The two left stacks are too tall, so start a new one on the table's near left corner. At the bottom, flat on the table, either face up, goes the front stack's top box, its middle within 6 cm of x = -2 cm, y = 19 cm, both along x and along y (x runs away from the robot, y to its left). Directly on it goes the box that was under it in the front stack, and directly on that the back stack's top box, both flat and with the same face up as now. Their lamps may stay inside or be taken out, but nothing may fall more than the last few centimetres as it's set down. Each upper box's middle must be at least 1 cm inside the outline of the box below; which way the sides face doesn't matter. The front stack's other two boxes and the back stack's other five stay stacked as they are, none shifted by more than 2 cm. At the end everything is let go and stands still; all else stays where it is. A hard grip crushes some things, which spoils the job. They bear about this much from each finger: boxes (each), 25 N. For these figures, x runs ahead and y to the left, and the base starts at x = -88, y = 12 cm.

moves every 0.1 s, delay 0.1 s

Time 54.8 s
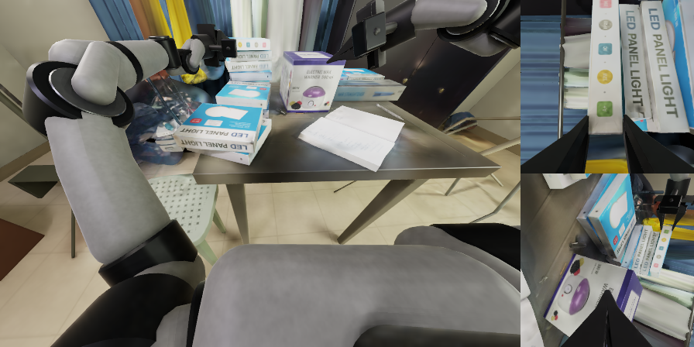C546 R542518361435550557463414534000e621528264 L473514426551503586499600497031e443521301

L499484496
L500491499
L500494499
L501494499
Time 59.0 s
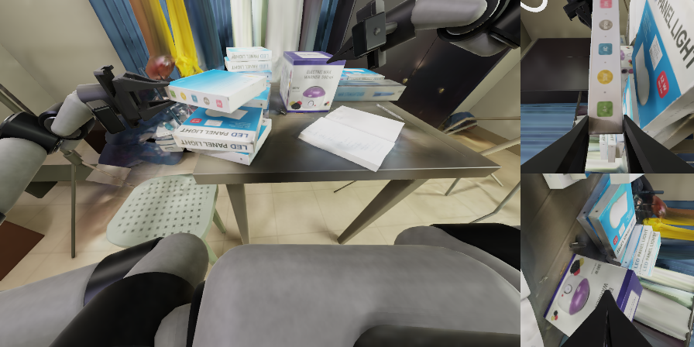C546 R542518361435550557463414534000e621528264 L454529338592501539499600501031e410558246

L497515486499503499500
L499510492
L500509494e502511498
L501511495e502512498
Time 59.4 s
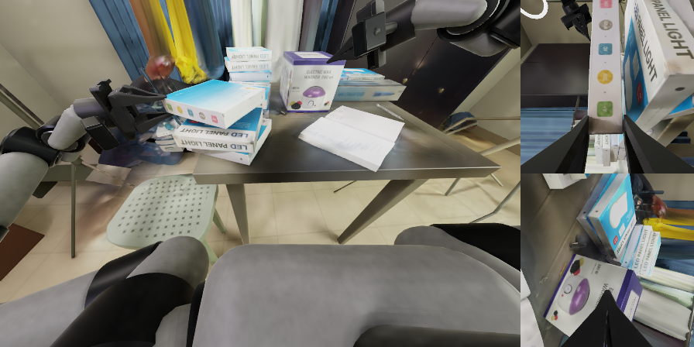C546 R542518361435550557463414534000e621528264 L453533334593500537500600501031e411561243

L500512495
L500508496500502500500
L501509496
L501508498
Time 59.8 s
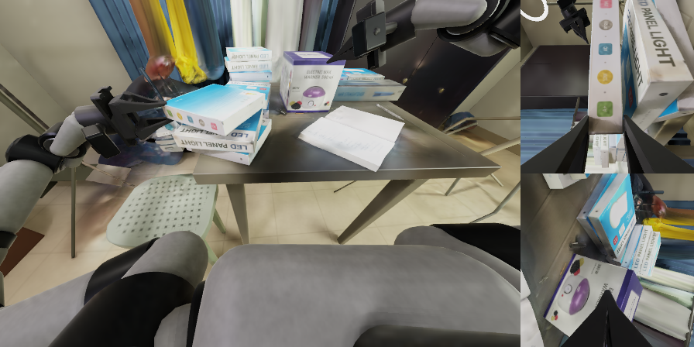C546 R542518361435550557463414534000e621528264 L453536332593500535500600501031e411563242

L500509499
L501510499
L500509500
L500506500e501507500
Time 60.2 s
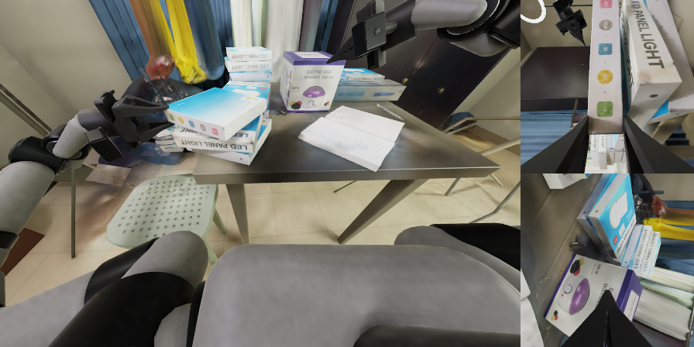C546 R542518361435550557463414534000e621528264 L453538332593501536499600501031e412564242

L500504499e501506500
L501503498
L502503499
L502502499
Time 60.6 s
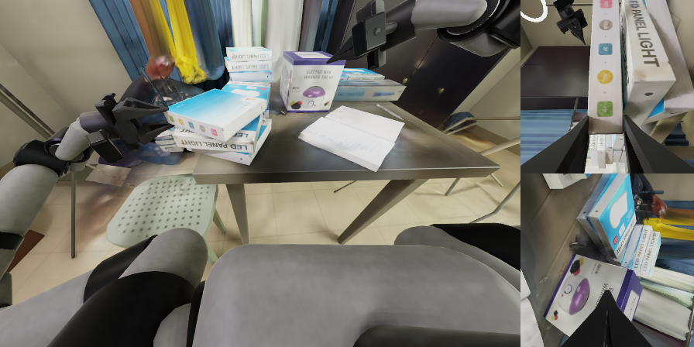C546 R542518361435550557463414534000e621528264 L452538332594500535500600500031e412565242

L501503499
L501503499
L501502500
hold
hold
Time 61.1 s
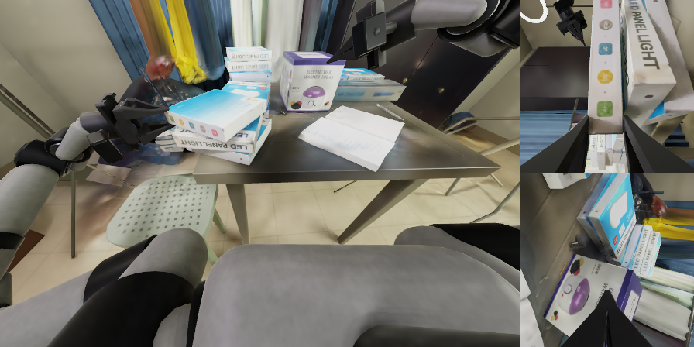C546 R542518361435550557463414534000e621528264 L453538332594500535500600500031e412565242

hold
L500501500500500500532
L500501500500500500532
L500502500499500500521
L500503501
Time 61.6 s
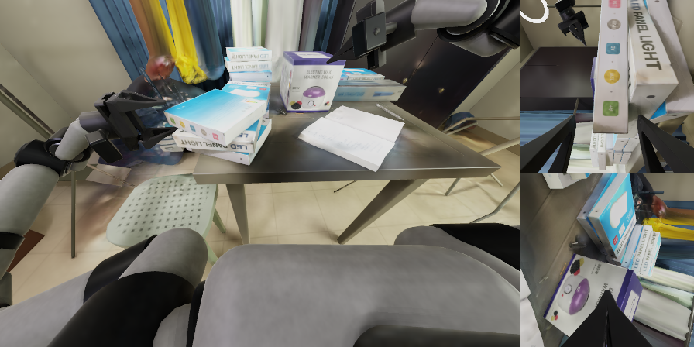C546 R542518361435550557463414534000e621528264 L453537332594499535501600500061e412565242

L500503501
L500503500
L500502500
L495503499
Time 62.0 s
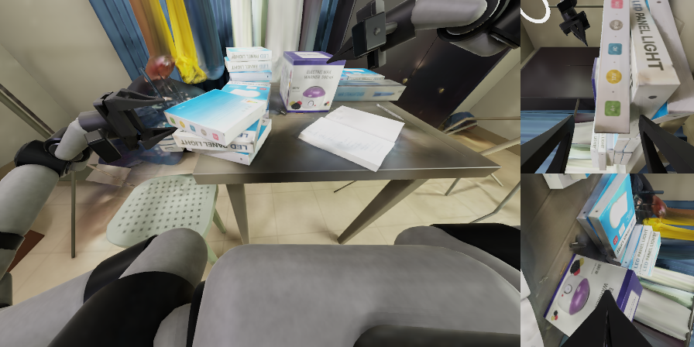C546 R542518361435550557463414534000e621528264 L453538332594499535501600500062e412565242

L490502497
L479499493
L474498492501499500500
L481499495
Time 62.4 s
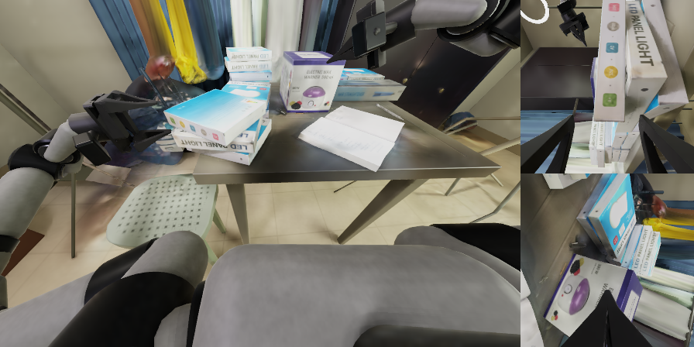C546 R542518361435550557463414534000e621528264 L446537329594499535501600500062e412565241

L484493498500495500500
L481484499500492501500e504511495
L482481501501491500500e505512497
L489483502501493498500
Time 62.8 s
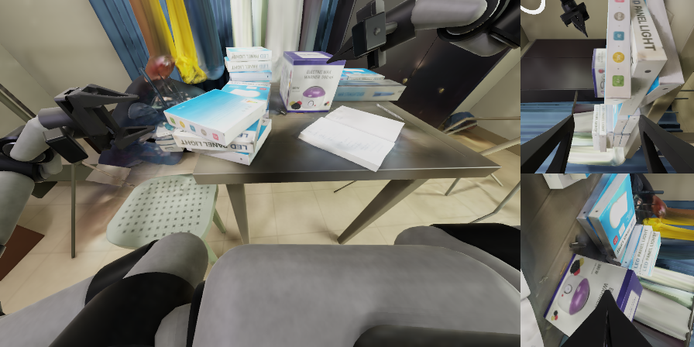C546 R542518361435550557463414534000e621528264 L439533329590501543500600499062e412566240

L497491501501497499500
L500494499
L500498499
hold
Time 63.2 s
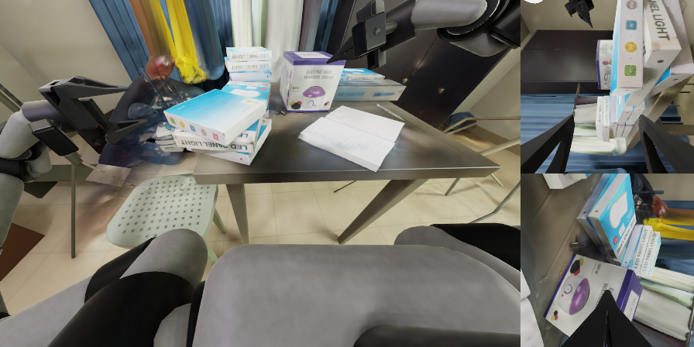C546 R542518361435550557463414534000e621528264 L439531330589501545500600499062e413567240

hold
hold
hold
hold
hold
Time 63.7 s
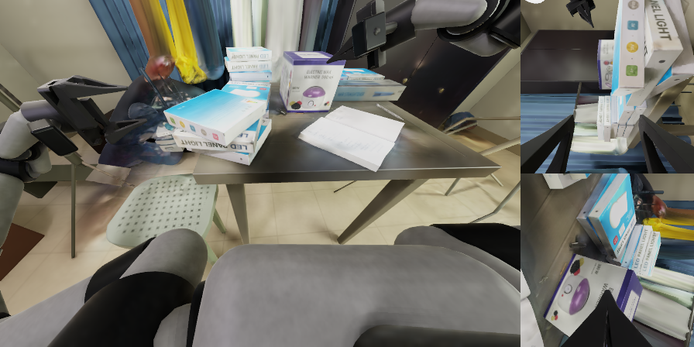C546 R542518361435550557463414534000e621528264 L439531330589500545500600499062e413568240

hold
hold
hold
hold
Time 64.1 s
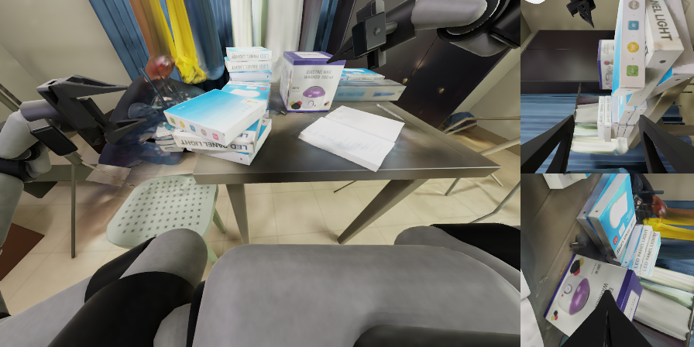C546 R542518361435550557463414534000e621528264 L439531329589500545501600500062e413568240

hold
hold
hold
hold
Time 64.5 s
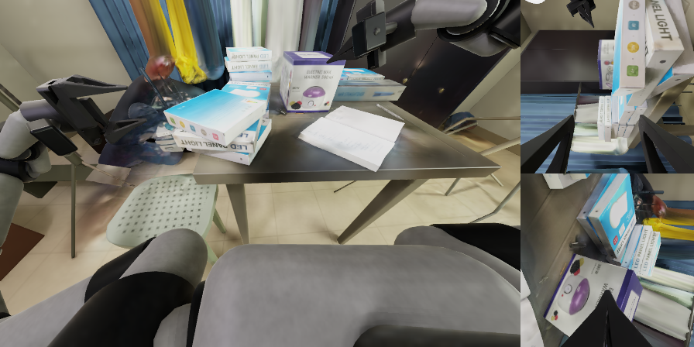C546 R542518361435550557463414534000e621528264 L439531329589500545501600500062e413568240

hold
hold
hold
hold
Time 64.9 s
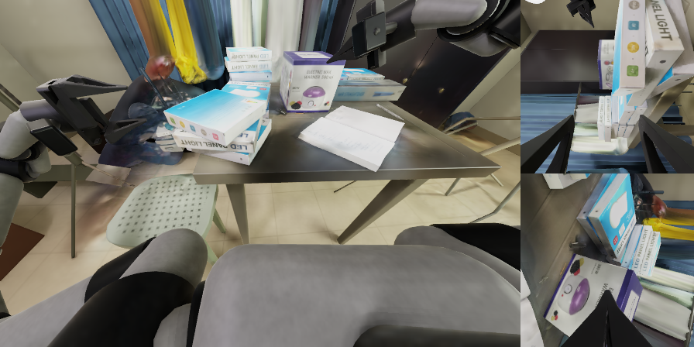C546 R542518361435550557463414534000e621528264 L439531329589500545501600500062e413568240

done
